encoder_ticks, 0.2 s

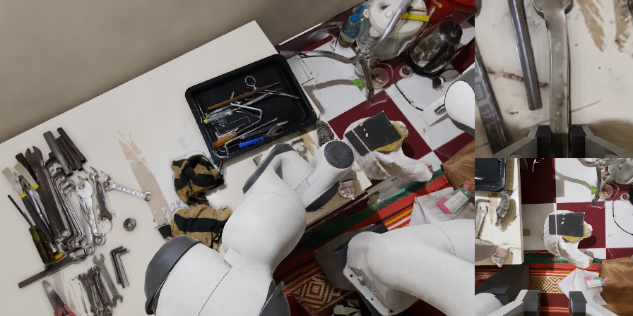R joints -22 -40 -27 -158 -20 119 15, 219 -573 297, -1 0 -100, -6 -100 0, 23. L joints -57 49 -11 -97 14 144 -10, 260 -294 14, 0 0 -100, -34 -94 0, 14. Camera 170 18 1015, 26 -15 -95, -50 -87 0
1800,1598,1743,251,1825,3406,2223,23,1398,2605,1926,948,2208,3691,1929,14

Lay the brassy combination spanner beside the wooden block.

1800,1598,1743,251,1825,3406,2223,23,1400,2605,1925,948,2207,3690,1930,0
